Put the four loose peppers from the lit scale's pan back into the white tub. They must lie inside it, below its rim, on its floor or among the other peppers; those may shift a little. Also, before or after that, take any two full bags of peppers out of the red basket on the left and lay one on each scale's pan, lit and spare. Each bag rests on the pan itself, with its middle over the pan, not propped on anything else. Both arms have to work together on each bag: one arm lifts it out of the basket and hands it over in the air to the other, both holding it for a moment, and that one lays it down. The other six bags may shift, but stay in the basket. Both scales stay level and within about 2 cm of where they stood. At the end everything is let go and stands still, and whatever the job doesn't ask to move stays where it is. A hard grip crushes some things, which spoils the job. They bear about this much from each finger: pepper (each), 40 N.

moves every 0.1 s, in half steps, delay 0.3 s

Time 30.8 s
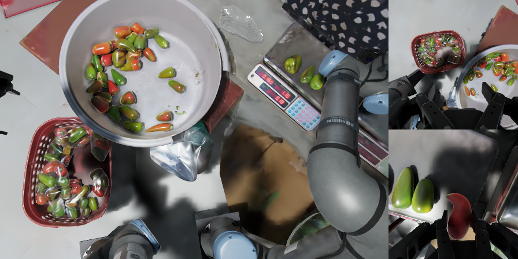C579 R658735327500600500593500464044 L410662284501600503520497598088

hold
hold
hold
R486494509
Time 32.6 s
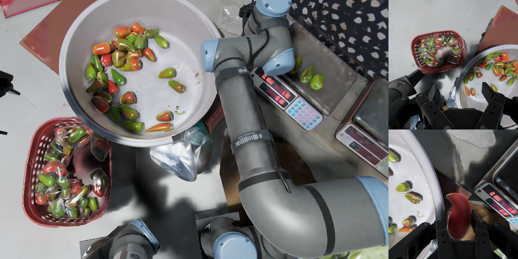C579 R559717349500600500600500498044 L410662284501600503520497598088

R319476416500478500490
R368484432500484500490
R422490454500490500490
R468496479
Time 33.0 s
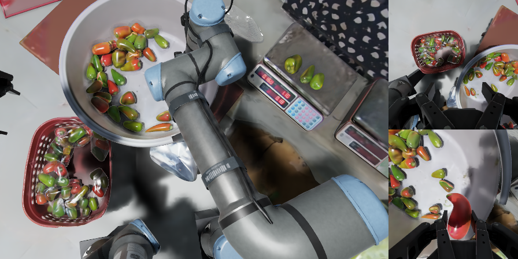C579 R516711336500600500599500514044 L410662284501600503520497598088

R494500494
hold
hold
hold
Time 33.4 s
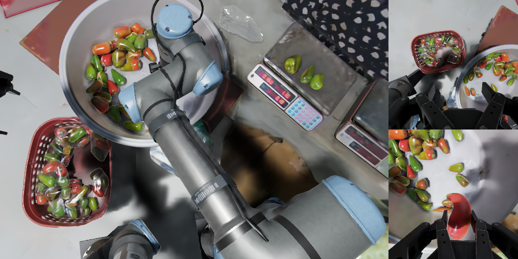C579 R502709329500600500598500520044 L410662284501600503520497598088

hold
R499514503
R493552511
R488608521
R486658521
R492686515
R499696503
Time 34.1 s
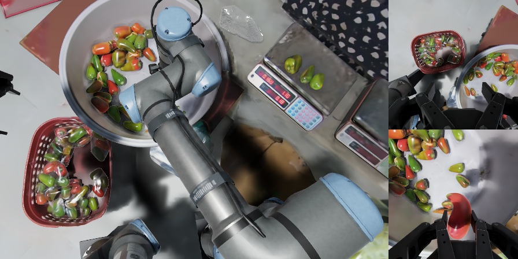C579 R501715330500600500598500520044 L410662284501600503520497598088

R508692491
R513670481
R514632479
R511584484
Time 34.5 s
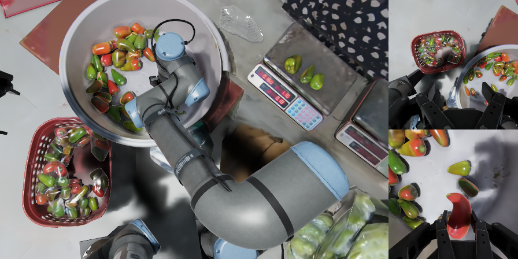C579 R500748332500600500598500520044 L410662284501600503520497598088

R506538492
R503510497
hold
hold
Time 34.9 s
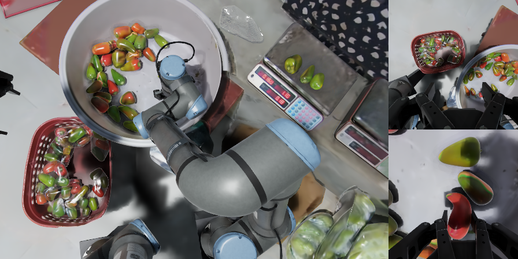C579 R502770329500600500598500520044 L410662284501600503520497598088

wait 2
R500506500
R500510500
R500512500
R500512500
R500508500500500500518
R502504499500500500518
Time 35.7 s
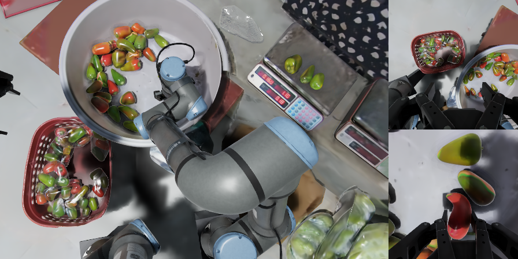C579 R502771329500600500598500520044 L410662284501600503520497598088

R502500499500500500518
R500498500500500500515
R500486500
R500474500
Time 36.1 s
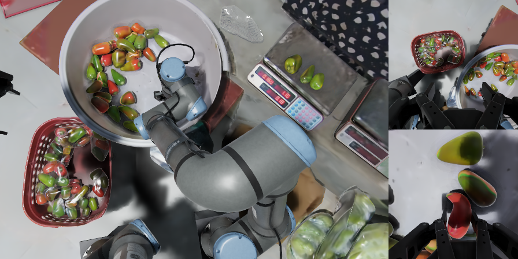C579 R502773328500600500598500520054 L410662284501600503520497598088

R500476500
R498478501
R500474500
R499476503
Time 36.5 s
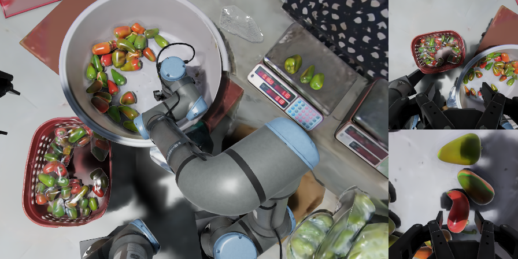C579 R502770328500600500598500520062 L410662284501600503520497598088

R499476503500500500524
R499474503500500500524
R500478500500500500523
R500490500500500500510
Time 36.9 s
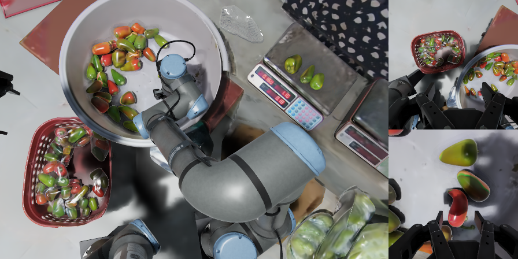C579 R502766328500600500598500520062 L410662284501600503520497598088

hold
hold
hold
R505488509
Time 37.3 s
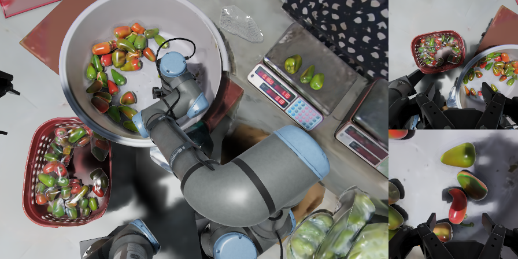C579 R502763328500600500598500520086 L410662284501600503520497598088

R521456531
R544414557500502500500
R569374576
R591346578500504500500
R603334569500504500500
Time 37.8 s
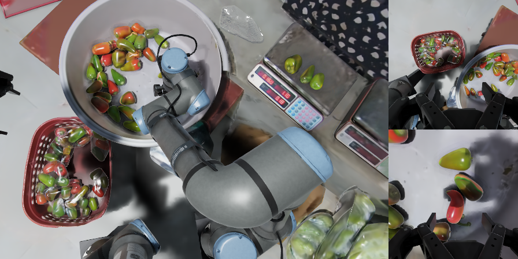C579 R504759332500600500598500520085 L410662284501600503520497598088

R603340550501506502500
R590366531
R562410515
R527458506
